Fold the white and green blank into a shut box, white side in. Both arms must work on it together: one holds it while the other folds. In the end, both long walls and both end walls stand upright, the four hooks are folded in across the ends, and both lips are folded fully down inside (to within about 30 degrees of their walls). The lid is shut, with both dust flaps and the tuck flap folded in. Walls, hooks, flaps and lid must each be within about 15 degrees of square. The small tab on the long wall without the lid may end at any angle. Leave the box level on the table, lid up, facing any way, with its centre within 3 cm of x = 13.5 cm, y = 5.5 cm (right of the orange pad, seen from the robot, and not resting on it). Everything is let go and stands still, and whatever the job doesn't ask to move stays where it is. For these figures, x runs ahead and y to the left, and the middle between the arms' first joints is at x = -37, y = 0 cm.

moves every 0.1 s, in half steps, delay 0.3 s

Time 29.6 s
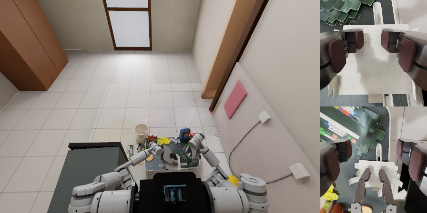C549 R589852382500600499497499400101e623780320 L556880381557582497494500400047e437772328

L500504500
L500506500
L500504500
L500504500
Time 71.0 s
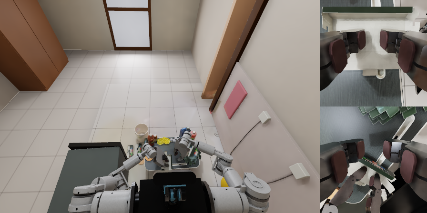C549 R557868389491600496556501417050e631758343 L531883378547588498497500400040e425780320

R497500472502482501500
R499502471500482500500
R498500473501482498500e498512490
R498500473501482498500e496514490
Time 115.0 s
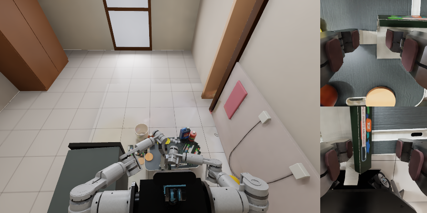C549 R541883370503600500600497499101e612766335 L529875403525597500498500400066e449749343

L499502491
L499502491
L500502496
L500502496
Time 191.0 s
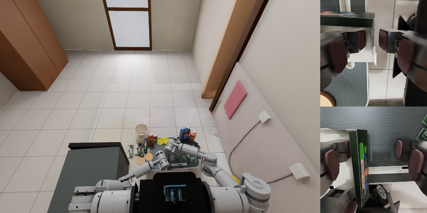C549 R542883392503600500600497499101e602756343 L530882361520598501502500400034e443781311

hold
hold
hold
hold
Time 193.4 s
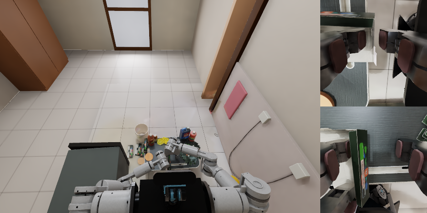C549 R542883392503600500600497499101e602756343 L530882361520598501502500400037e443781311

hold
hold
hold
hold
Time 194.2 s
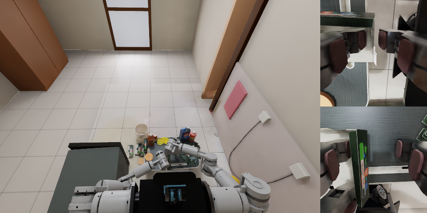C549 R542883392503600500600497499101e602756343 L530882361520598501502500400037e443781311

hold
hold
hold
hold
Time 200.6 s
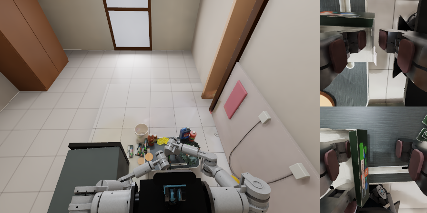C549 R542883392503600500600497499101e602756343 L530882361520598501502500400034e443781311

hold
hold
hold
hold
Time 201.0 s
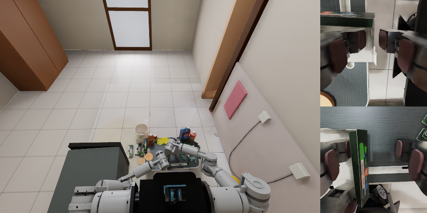C549 R542883392503600500600497499101e602756343 L530882361520598501502500400034e443781311

hold
hold
hold
hold
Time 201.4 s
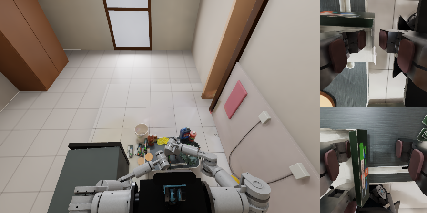C549 R542883392503600500600497499101e602756343 L530882361520598501502500400035e443781311

hold
hold
hold
hold
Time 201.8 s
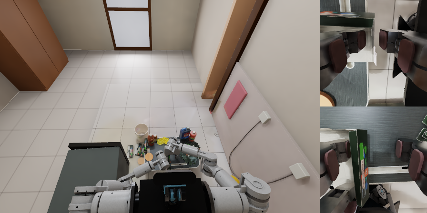C549 R542883392503600500600497499101e602756343 L530882361520598501502500400036e443781311

hold
L501500498
L500500496
L500500496
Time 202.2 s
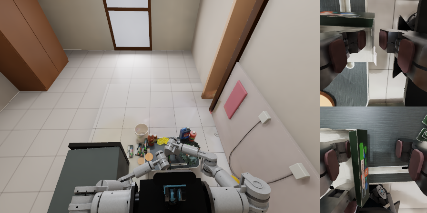C549 R542883392503600500600497499101e602756343 L530882361520598501502500400036e443781311

L502500496
L500500496
L501500494
L501500494
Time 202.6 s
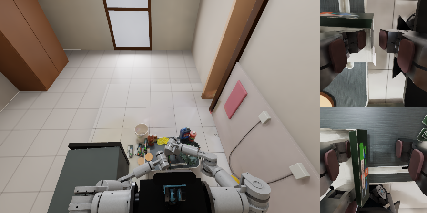C549 R542883392503600500600497499101e602756343 L530882360520598501502500400037e443782310

L500498496
L500500496
L500500496
L500500496
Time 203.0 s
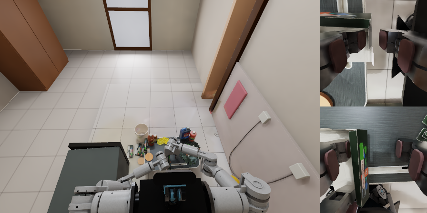C549 R542883392503600500600497499101e602756343 L530882359520598501502500400037e443782310

L500500496
L501500494
L501500494
hold
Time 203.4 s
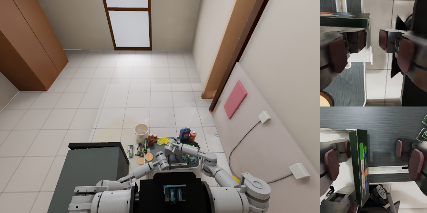C549 R542883392503600500600497499101e602756343 L530881358520598501502500400037e442782310

hold
hold
hold
hold
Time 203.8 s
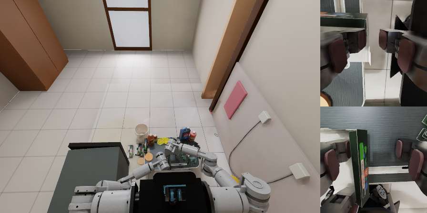C549 R542883392503600500600497499101e602756343 L530881358520598501502500400037e442782309

hold
hold
hold
hold
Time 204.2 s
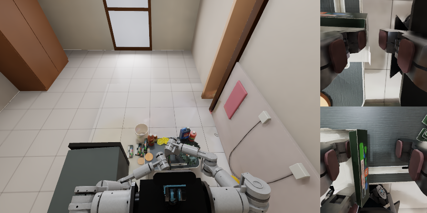C549 R542883392503600500600497499101e602756343 L530881357520598501502500400037e442782309

hold
hold
hold
hold
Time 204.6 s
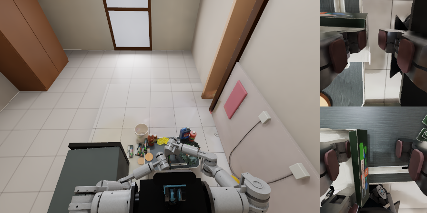C549 R542883392503600500600497499101e602756343 L530881357520598501502500400037e442782309

hold
hold
hold
hold
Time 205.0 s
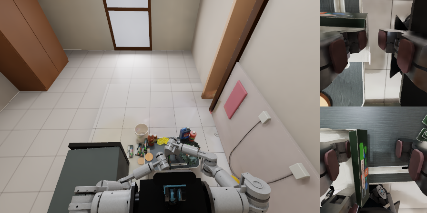C549 R542883392503600500600497499101e602756343 L530881357520598501502500400036e442782309

hold
hold
hold
hold
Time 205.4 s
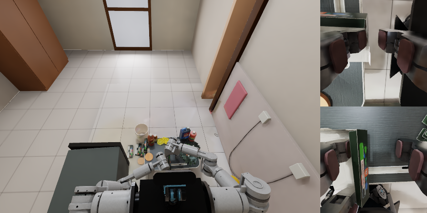C549 R542883392503600500600497499101e602756343 L530881357520598501502500400036e442782309

hold
hold
hold
hold
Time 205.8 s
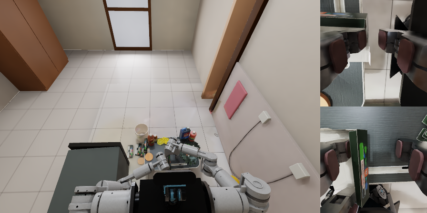C549 R542883392503600500600497499101e602756343 L530881357520598501502500400035e442782309

hold
hold
hold
hold
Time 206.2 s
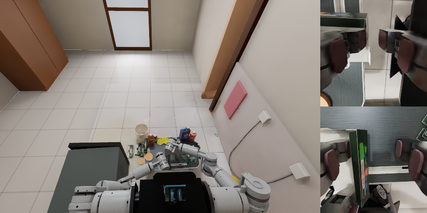C549 R542883392503600500600497499101e602756343 L530881357520598501502500400034e442782309

hold
hold
hold
hold
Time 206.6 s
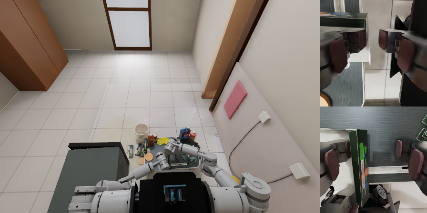C549 R542883392503600500600497499101e602756343 L530881357520598501502500400034e442782309

hold
hold
hold
hold
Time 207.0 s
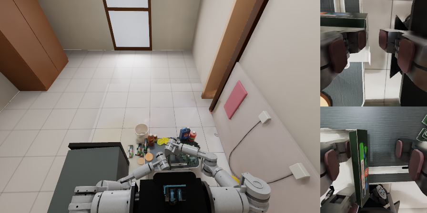C549 R542883392503600500600497499101e602756343 L530881357520598501502500400035e442782309

hold
hold
hold
hold
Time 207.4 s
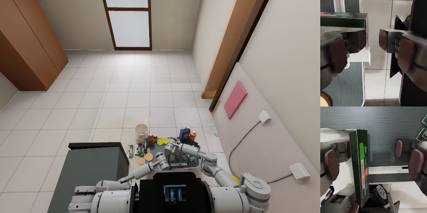C549 R542883392503600500600497499101e602756343 L530881357520598501502500400035e442782309

hold
hold
hold
hold
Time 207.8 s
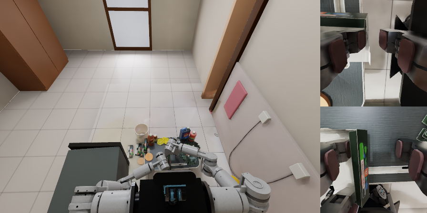C549 R542883392503600500600497499101e602756343 L530881357520598501502500400036e442782309

hold
hold
hold
hold
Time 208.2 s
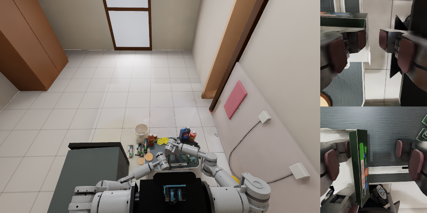C549 R542883392503600500600497499101e602756343 L530881357520598501502500400037e442782309

hold
hold
hold
hold
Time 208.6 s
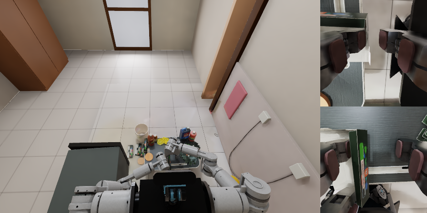C549 R542883392503600500600497499101e602756343 L530881357520598501502500400038e442782309

hold
hold
hold
hold
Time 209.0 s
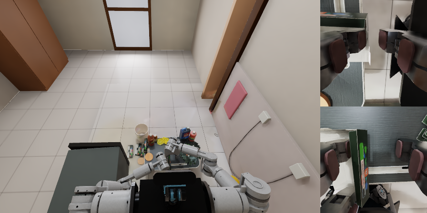C549 R542883392503600500600497499101e602756343 L530881357520598501502500400038e442782309

hold
hold
hold
hold
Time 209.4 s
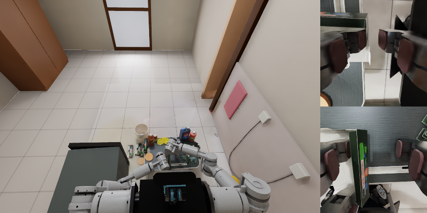C549 R542883392503600500600497499101e602756343 L530881357520598501502500400036e442782309

hold
hold
hold
hold
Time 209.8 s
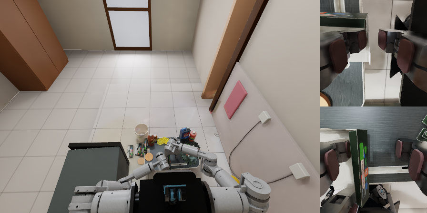C549 R542883392503600500600497499101e602756343 L530881357520598501502500400037e442782309

hold
hold
hold
hold
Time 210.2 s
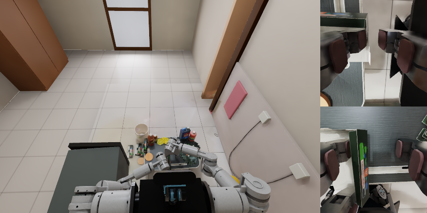C549 R542883392503600500600497499101e602756343 L530881357520598501502500400035e442782309

hold
hold
hold
hold
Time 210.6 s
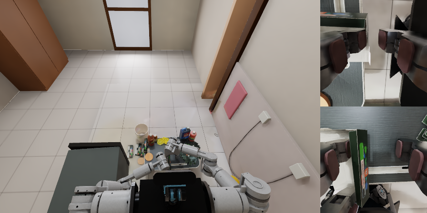C549 R542883392503600500600497499101e602756343 L530881357520598501502500400035e442782309

hold
hold
hold
hold
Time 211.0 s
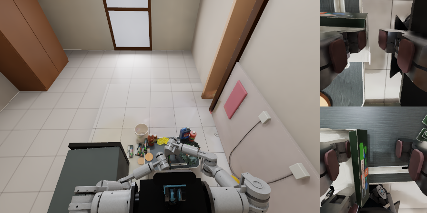C549 R542883392503600500600497499101e602756343 L530881357520598501502500400034e442782309

hold
hold
hold
hold
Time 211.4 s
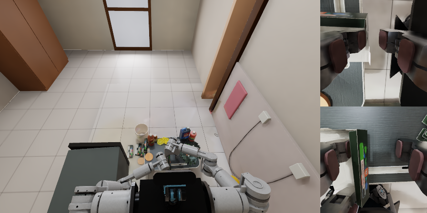C549 R542883392503600500600497499101e602756343 L530881357520598501502500400034e442782309

hold
hold
hold
hold
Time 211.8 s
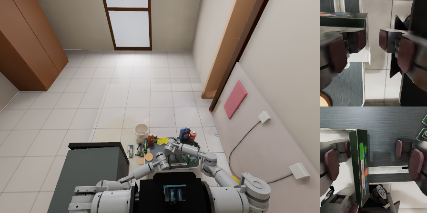C549 R542883392503600500600497499101e602756343 L530881357520598501502500400036e442782309

hold
hold
hold
hold
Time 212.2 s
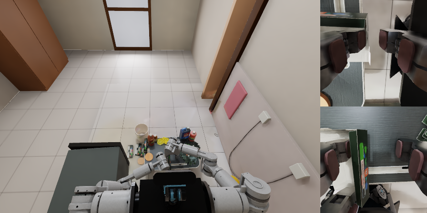C549 R542883392503600500600497499101e602756343 L530881357520598501502500400037e442782309

hold
hold
L500496504
L499494508
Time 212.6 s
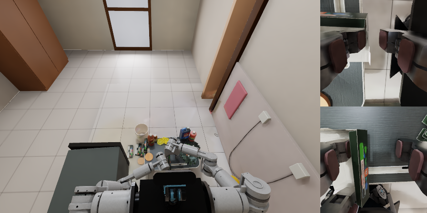C549 R542883392503600500600497499101e602756343 L530881357520598501502500400037e442782309

L499492508500500500505
L499492508
L490464509
L481434509
